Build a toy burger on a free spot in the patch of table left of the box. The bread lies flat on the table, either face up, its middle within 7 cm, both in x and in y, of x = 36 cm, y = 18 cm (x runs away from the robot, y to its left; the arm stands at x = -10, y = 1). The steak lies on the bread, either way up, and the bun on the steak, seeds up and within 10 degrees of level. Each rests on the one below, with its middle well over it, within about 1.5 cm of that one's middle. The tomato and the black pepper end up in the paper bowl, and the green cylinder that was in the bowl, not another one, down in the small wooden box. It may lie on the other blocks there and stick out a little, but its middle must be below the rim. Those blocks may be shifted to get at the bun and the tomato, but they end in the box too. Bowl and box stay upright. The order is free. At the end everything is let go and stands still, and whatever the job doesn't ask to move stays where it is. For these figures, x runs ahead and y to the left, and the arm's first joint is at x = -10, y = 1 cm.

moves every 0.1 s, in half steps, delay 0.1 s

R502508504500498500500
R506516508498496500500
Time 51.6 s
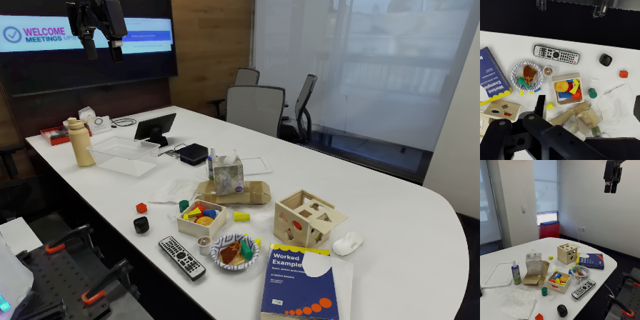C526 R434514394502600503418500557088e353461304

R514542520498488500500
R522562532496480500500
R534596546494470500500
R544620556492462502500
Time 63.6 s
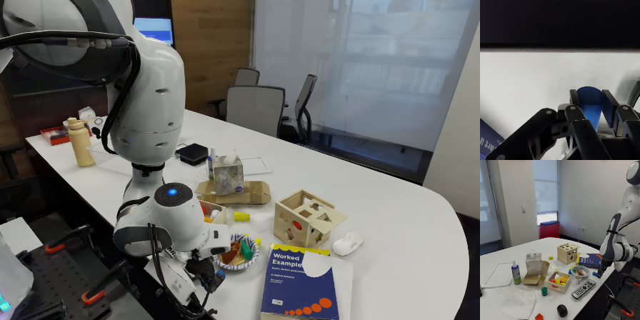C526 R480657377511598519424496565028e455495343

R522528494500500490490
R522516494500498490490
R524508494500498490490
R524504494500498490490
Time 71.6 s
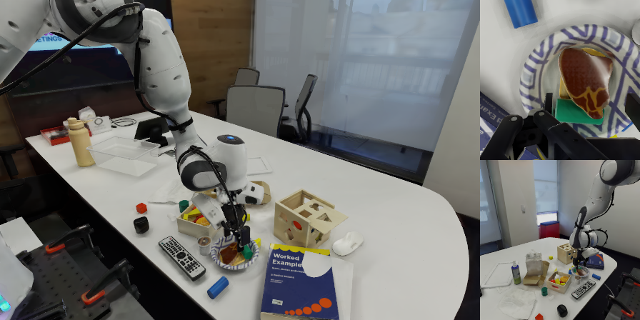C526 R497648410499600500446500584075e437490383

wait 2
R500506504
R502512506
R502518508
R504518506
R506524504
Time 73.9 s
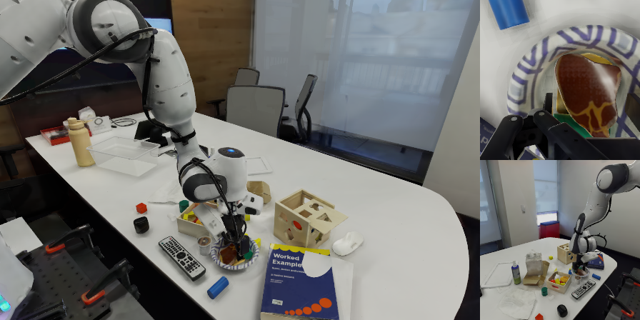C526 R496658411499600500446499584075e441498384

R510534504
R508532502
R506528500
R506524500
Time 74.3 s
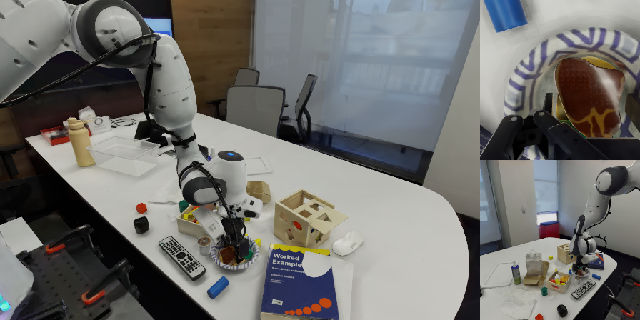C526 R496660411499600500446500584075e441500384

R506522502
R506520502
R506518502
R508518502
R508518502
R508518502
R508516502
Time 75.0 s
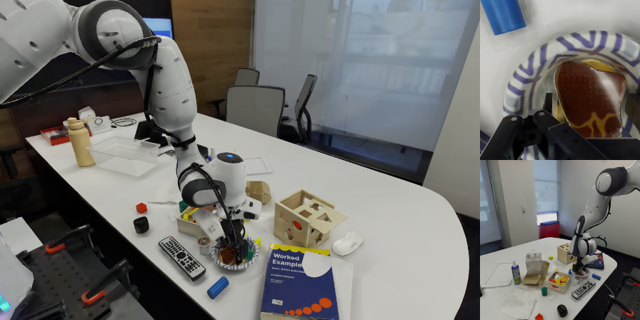C526 R495661410499600500446500584075e442501384

R508514502
R506508502
R504504502
hold
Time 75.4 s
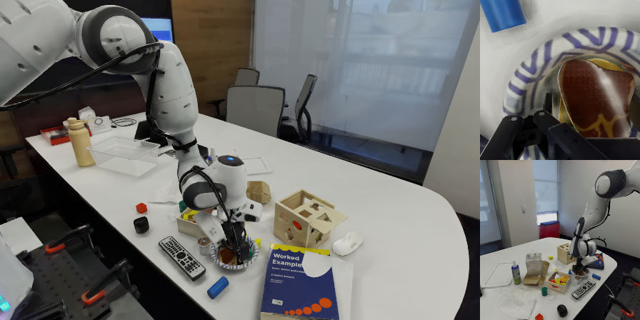C526 R496663411499600500446500584075e442503385

hold
R498496500
R498496500
R498496498
R498496498
R498496498
R498496498
R498496498
R498496498
R498496498
R498496498
R498496500
R498496500
R498496500
R496496498
R496498498
R496498498
R496500498
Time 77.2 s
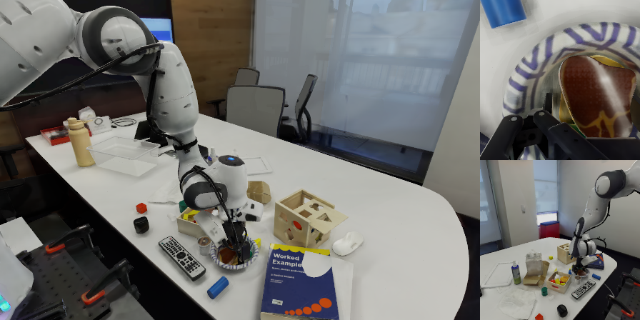C526 R497663411500600500446500584075e442503385

R498500498500498500460
R498500500500498500460
R498500500500498500460
R500500500500500500460
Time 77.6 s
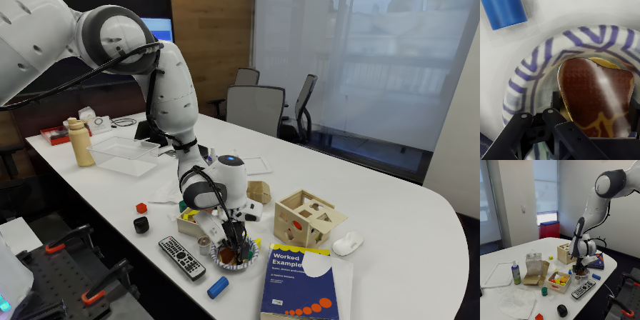C526 R496663411500600500445500584062e442503385

R500502500500500500460
R500502502500500500460
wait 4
R496492498
R492484496
R488472492
R484458490
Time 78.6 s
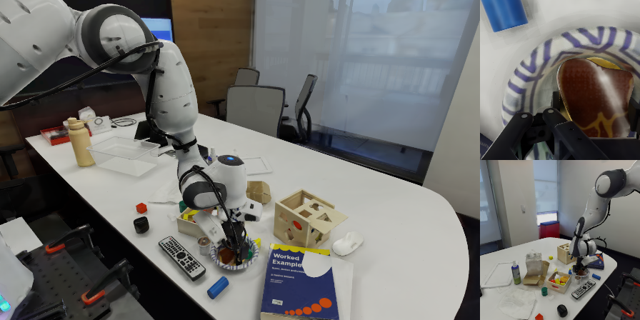C526 R496663410499600500445500584062e442502385

R482434490
R482414490
R484394492
R486380492
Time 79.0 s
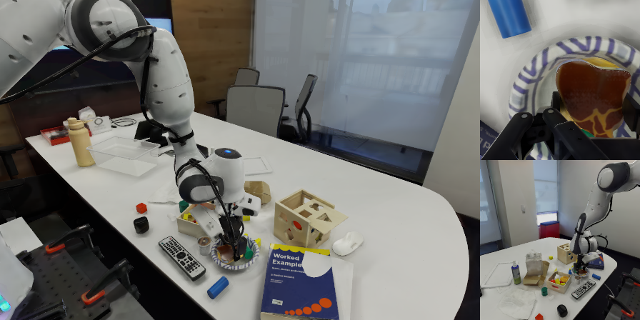C526 R494654410500600501446499584062e439494383

R476376496
R466378502
R434406522496504502490
R406436540496508502490
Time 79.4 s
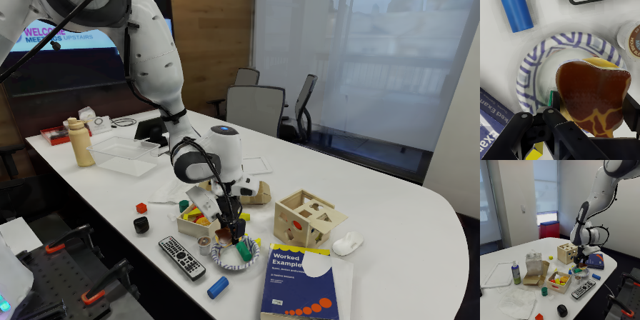C526 R492638412500600502445498583062e431482381

R372472562496512502490
R352496576496516500490
R344508586496518498490
R346512592498520496490
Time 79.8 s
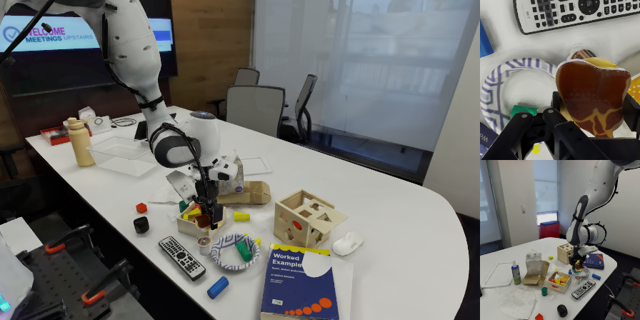C526 R471636423497600500448499585062e421477385

R348512596498520496490
R352512598500520496490
R366522592502520494490
R378532586502520494490
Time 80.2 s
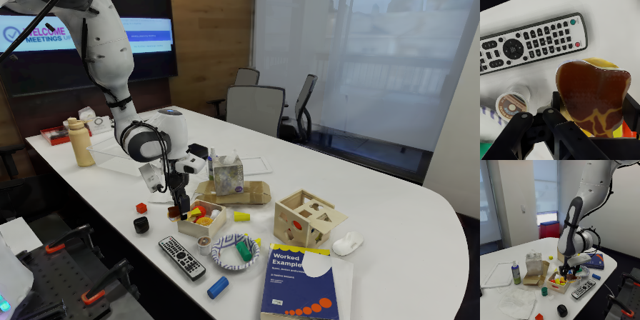C526 R449637436497600499452499588062e410477393

R414566566500518494490
R446596550500514496490
R486620536500510496490
R510634528502510496490
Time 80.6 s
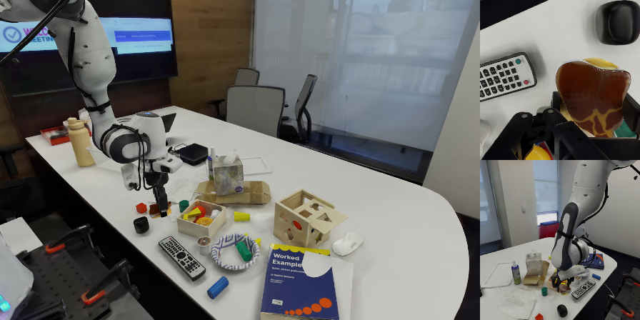C526 R431645445498600499456500590062e402483401

R520620522502508496490
R520600520504508496490
R516574518504508498490
R510552516504508498490
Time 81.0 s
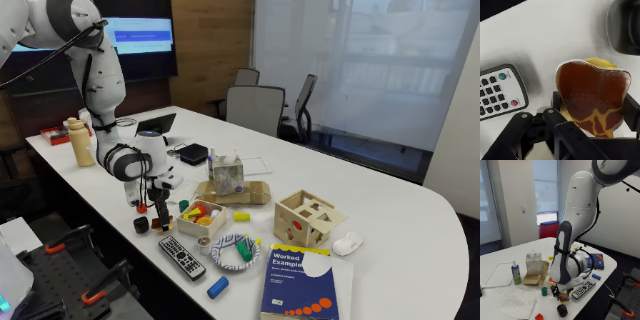C526 R433660444499600498457502590062e405494407

R508534518504506500490
R508522518504506498490
R508514518504506498490
R508512516504506498490
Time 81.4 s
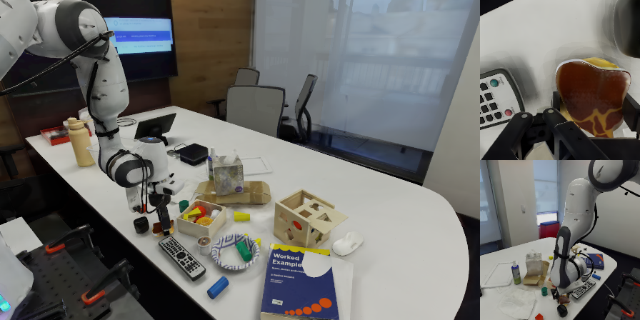C526 R433662445499600498457501590062e406497408

R508512514504506498490
R508512514504506498490
R506512510504506500490
R504510508
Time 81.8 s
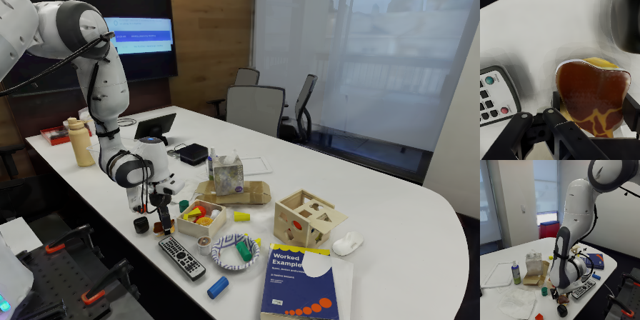C526 R433663446500600499458501591062e406498408

R502506504
hold
hold
hold
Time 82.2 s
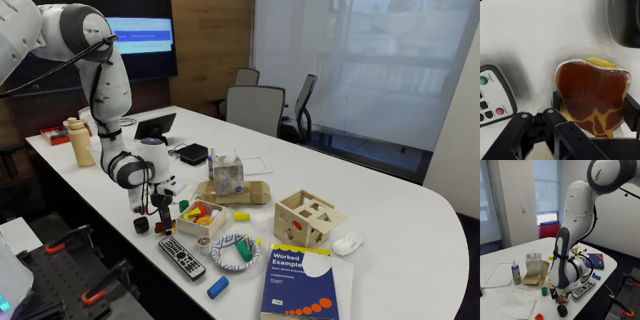C526 R434664447499600500460500592062e408499408

hold
R498502498498498500514
R498502498498498500511
R498502498498498500511
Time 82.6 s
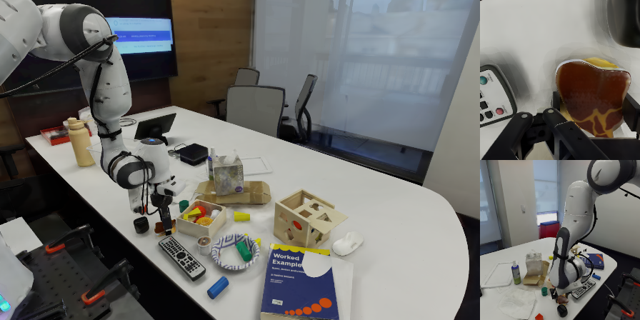C526 R434664447499600500460500592068e408499408

R498500498498498500505
hold
R500496500
R500496500
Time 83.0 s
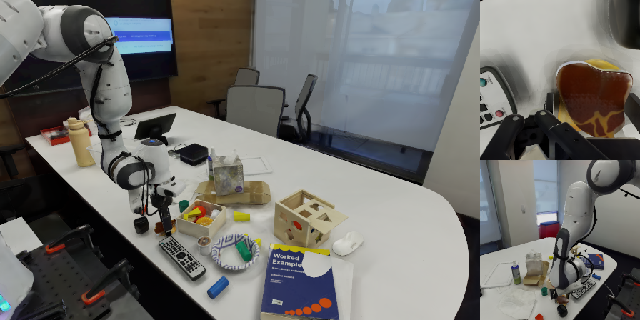C526 R434664447499600500460500592073e408500409

R500496500
R500496498
R502496496
R502496496
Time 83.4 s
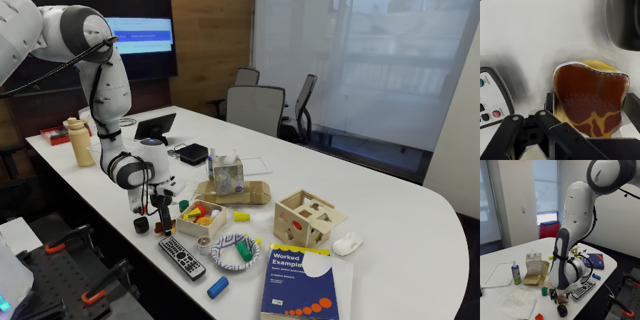C526 R433664447499600500460500591073e407500409

R502486494
R498478492
R496450490
R492424488
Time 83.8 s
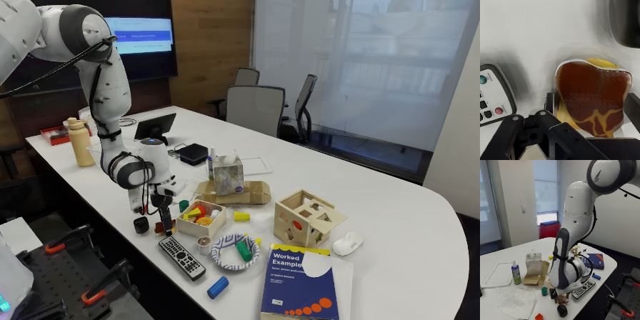C526 R434664447500600500459500591073e407498409

R492396486
R492378484
R502388484500494502500
R512404482500486502500
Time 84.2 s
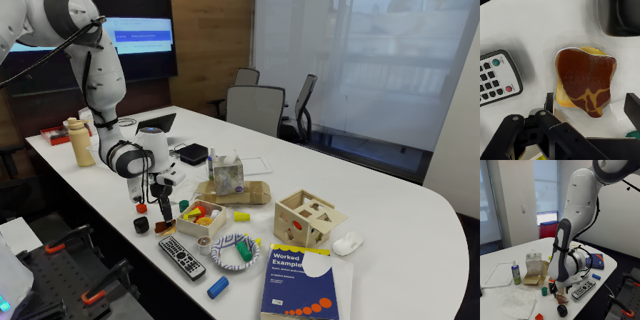C526 R435651448500600500458500591073e404489405

R530436480500454502500
R546462478498426500500
R564482480498406502500
R576492482498398502500
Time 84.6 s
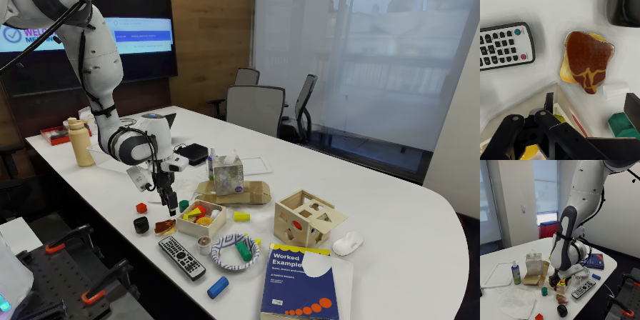C526 R440643447501600499435501576073e406483399

R584498490500394504500
R584498502502392506500
R584502508502392506500
R582506512504392506500
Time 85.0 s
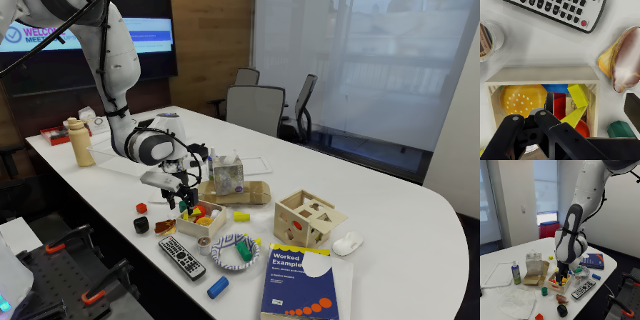C526 R453642444501600498405502533073e416483395

R580512514504392504500
R578514516504394504500
R564514518504414504500
R548512520504432504500
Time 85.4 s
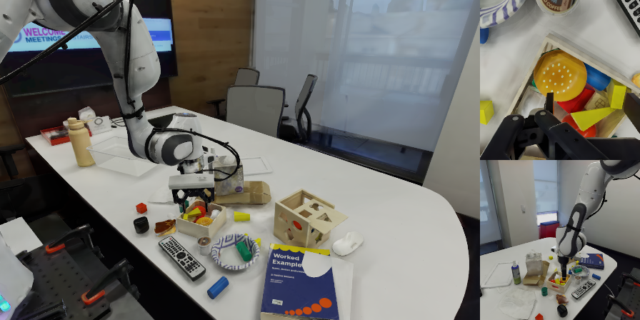C526 R464643443501600498401501488073e425485390

R526510520504458504500
R510508520504474504500
R500506518504486504500
R498504516504490504500
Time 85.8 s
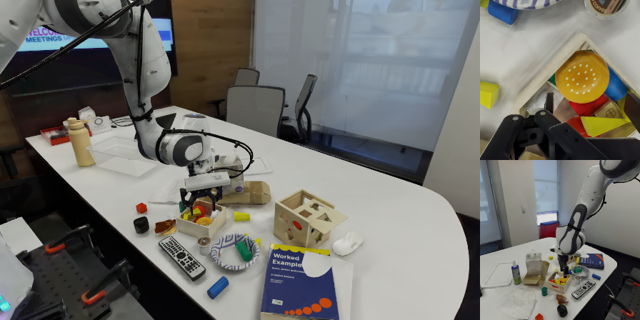C526 R469644444501600498405500468073e429487388

R500504514504492504500
R502504512504494502500
R502504510504496502500
R502502506
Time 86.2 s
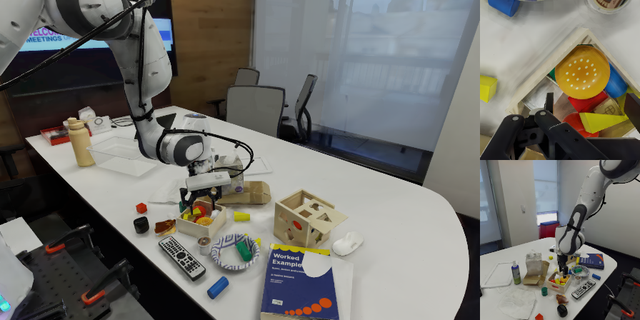C526 R468644445500600498406500465073e430488388

R500502504
hold
hold
hold
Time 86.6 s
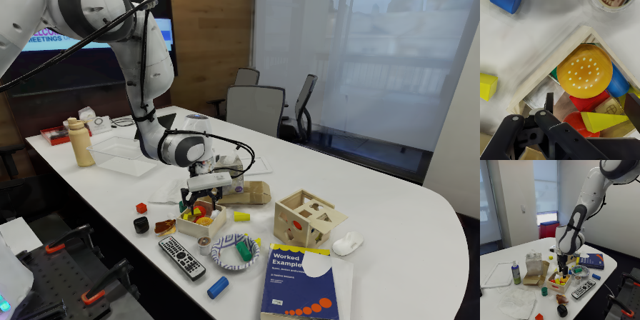C526 R468644445499600499407499464073e431489387

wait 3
R500506500
R498510502
R498514502
R500518504
R502522506
R504524508
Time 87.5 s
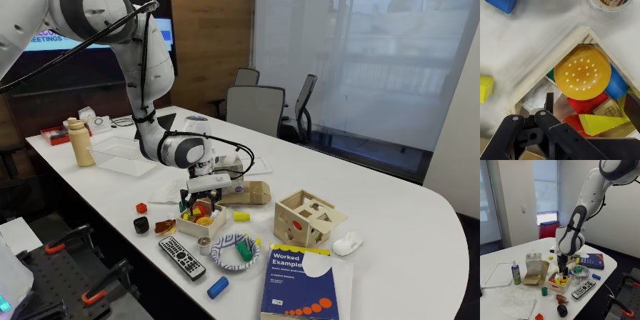C526 R468646445499600499407498464073e432490388

R504524508
R506524508
R506524508
R508524508
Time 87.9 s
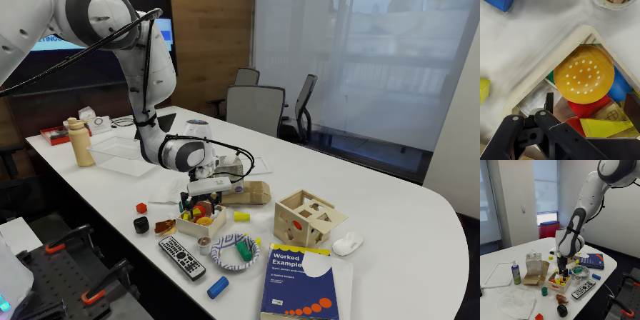C526 R468649445498600499407498464073e433492389

R508524508
R508524508
R508524506
R508522506
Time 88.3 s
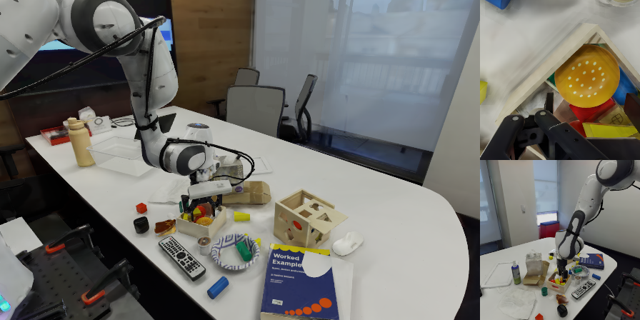C526 R468652446498600499407498464073e433495390

R506518502
R504514498
R502510496
R502508494
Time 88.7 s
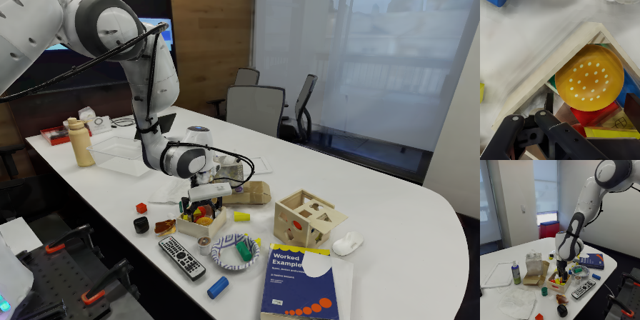C526 R468654446498600500407498464073e434496390

R502508494
R502508494
R502508492
R502508492
R502506492
R500506494
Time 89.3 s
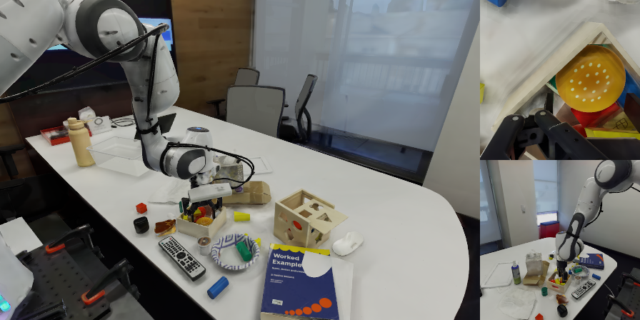C526 R468654446499600500407499464073e434496390

R496506494
R494504496
R494504496
R494504496
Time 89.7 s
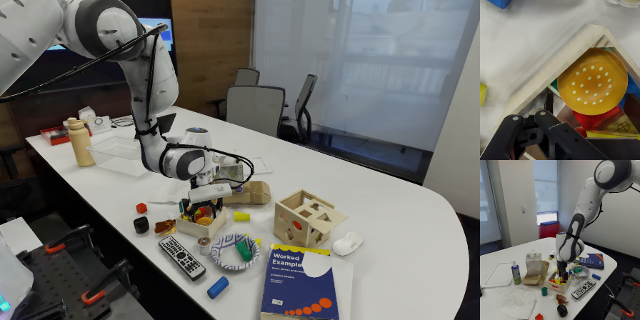C526 R469655446500600500407500464073e433497391

R494502496
R494502496
R494502496500504502460
R494502496500504502460
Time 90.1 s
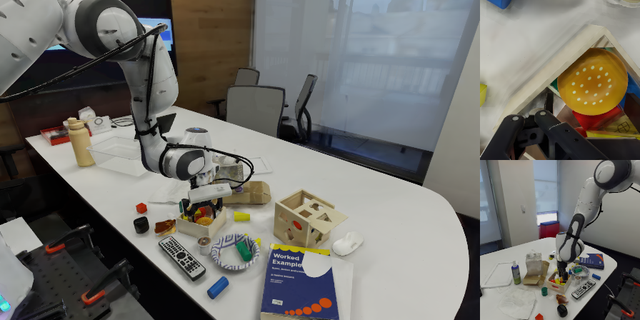C526 R469655446500600500407500464072e433497391

R494504496498504502460
R494506494498504502460
R494506494498504502460
R494506494498502502460
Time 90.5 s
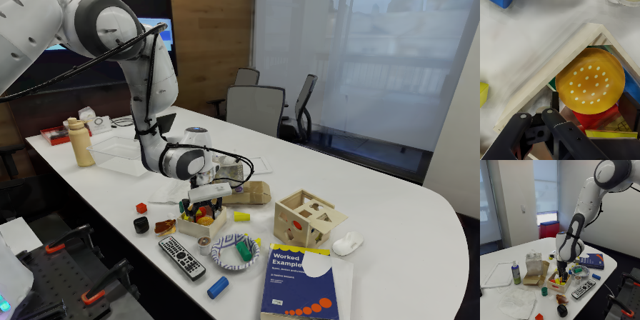C526 R469654446501600500407501464063e433496391

R494506494
R494506494
R494506494
R494506494
R490496494
R488488492
R486466492
R482446492
R484424492
R488404494
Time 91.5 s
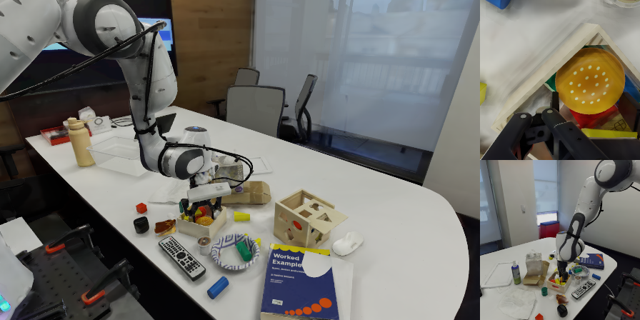C526 R468653446501600500407501464063e432495391

R480396494
R470394494498504504490
R440418494496482504490
R414442494496458504490
